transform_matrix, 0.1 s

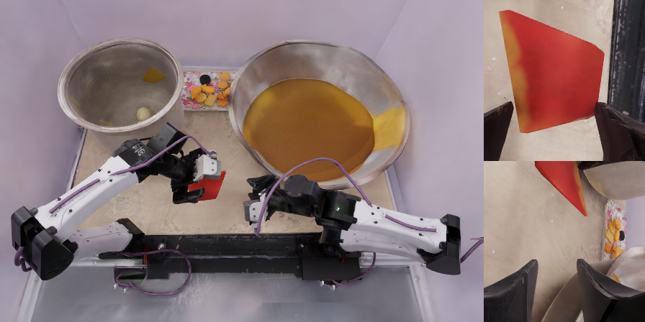R 128 -49 193, 32 84 -44, 70 11 70, 39. L 147 105 166, 0 -61 -79, -100 -1 1, 84. Camera -172 10 965, 45 -4 -89, -1 -100 4
right matrix: -0.636 0.704 0.317 0.128 0.534 0.106 0.839 -0.049 0.557 0.703 -0.443 0.193; gripper: 0.039
left matrix: 0.015 -1.000 -0.003 0.147 -0.794 -0.010 -0.608 0.105 0.608 0.011 -0.794 0.166; gripper: 0.084

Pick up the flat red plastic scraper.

right matrix: -0.859 0.468 0.206 0.107 0.345 0.233 0.909 -0.004 0.378 0.852 -0.362 0.200
left matrix: 0.001 -1.000 -0.014 0.145 -0.777 0.008 -0.629 0.102 0.629 0.011 -0.777 0.176; gripper: 0.044
